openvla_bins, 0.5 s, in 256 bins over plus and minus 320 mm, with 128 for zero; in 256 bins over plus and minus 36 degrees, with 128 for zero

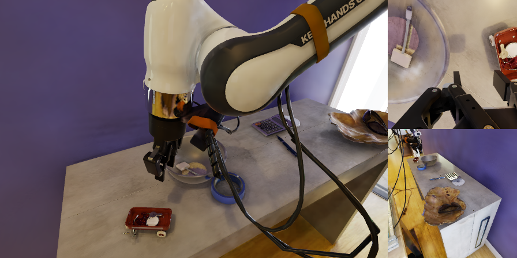R -68 96 459, -12 81 57, -36 50 -79, 46. Camera 443, -3 -85 -53

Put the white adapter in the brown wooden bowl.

141 119 157 121 202 150 135
